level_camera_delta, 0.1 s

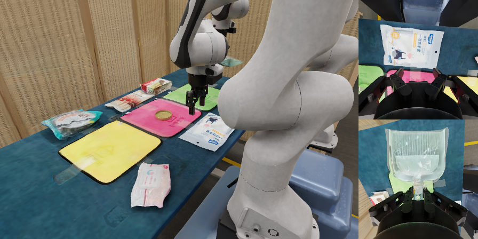R 196 323 1186, -3 100 1, 69 3 -72, 23. L 73 419 803, 1 100 -1, -51 0 -86, 85. Camera 520, 0 50 86, 100 0 0

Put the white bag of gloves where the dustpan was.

R504502518499499496477 L504497495500508501501
